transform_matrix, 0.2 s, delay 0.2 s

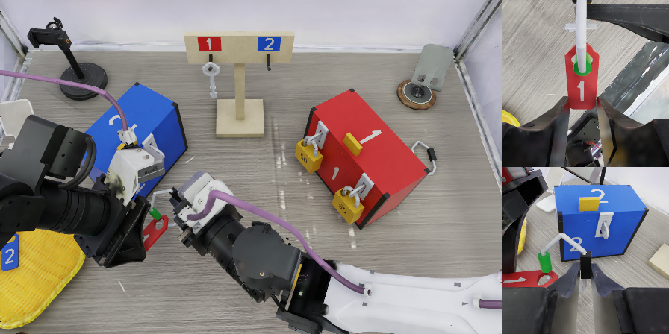R 234 93 201, 71 70 -6, 70 -70 11, 10. L 175 162 171, 14 -53 -83, -70 -65 29, 29. Camera 5 0 720, 48 -2 -88, -1 -100 2
right matrix: -0.036 0.705 0.709 0.234 0.114 -0.702 0.703 0.093 0.993 0.106 -0.055 0.201; gripper: 0.010
left matrix: 0.700 -0.700 0.144 0.175 -0.542 -0.651 -0.531 0.162 0.466 0.294 -0.835 0.171; gripper: 0.029

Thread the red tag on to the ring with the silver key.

right matrix: -0.036 0.707 0.706 0.234 0.114 -0.699 0.706 0.094 0.993 0.106 -0.055 0.201; gripper: 0.000
left matrix: 0.668 -0.694 0.269 0.174 -0.422 -0.651 -0.631 0.154 0.613 0.308 -0.727 0.159; gripper: 0.000
